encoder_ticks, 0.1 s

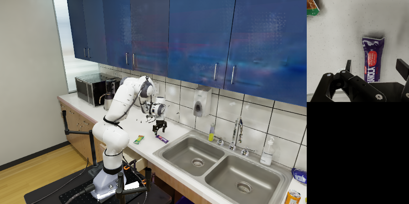R joints 7 32 10 -112 -8 142 114, 588 174 237, -1 0 -100, 100 -8 -1, 85. Camera -471 -833 1081, 65 67 -35, 72 -70 0
2130,2410,2157,772,1954,3669,3344,85

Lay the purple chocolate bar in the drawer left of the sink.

2134,2438,2149,767,1946,3709,3347,85
